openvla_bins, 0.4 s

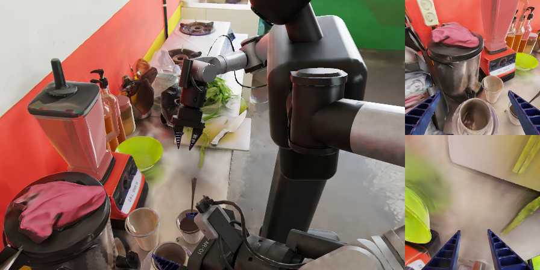R -67 44 1141, -21 92 31, 96 14 23, 41. L -54 190 582, -81 -12 58, 54 -54 64, 103. Camera 823, -1 -76 -64

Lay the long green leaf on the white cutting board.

172 133 135 140 178 104 104 128 128 128 128 128 128 255
